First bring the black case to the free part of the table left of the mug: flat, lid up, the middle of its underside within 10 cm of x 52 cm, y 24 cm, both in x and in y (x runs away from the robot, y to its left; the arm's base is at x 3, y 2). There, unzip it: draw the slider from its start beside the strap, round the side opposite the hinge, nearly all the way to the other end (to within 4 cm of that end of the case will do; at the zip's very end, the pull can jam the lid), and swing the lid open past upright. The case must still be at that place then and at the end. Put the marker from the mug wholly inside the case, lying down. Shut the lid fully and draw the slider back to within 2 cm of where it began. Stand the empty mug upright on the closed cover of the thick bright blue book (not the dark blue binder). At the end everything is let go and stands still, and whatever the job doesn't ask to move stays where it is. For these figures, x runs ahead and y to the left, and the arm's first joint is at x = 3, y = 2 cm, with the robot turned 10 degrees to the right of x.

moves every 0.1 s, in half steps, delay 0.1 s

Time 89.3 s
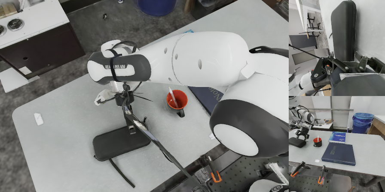C567 R493678284520561423487579560082e557570276

R473496476499504504500
R473494476499504504500
R471494476499506504500
R469494478499506504500
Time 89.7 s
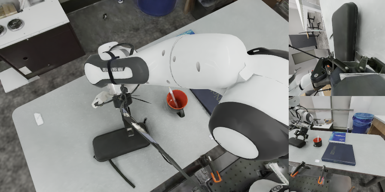C567 R491677282521561424487579560082e556570276

R468494476499506504500
R468494476499506504500
R466494478499506504500
R466494478498506506500
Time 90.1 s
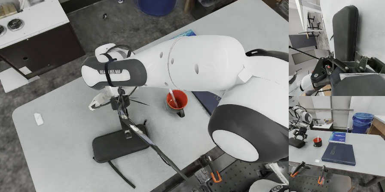C567 R489677280521561424487579560082e556570275

R465494477498506506500
R465496477498506506500
R465496477499506504500
R465496477499506504500
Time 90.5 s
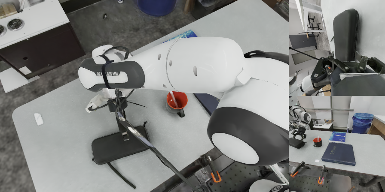C567 R487676278521561424486579560082e555570274

R464496478499506504500
R464496478498508506500
R464496478498508506500
R464498478498508506500
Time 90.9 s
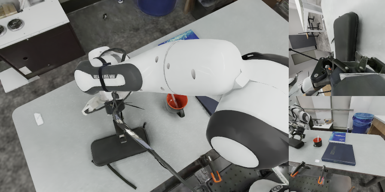C567 R484676276521562424486579560082e554569273

R464498478496506505500
R464498478496506505500
R468498482496506505500
R470498480496506505500
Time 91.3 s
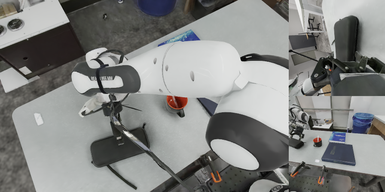C567 R482675274521562424486578561082e554569272

R472496480496506505500
R471494479496506505500
R471492479496506505500
R474494481497506503500
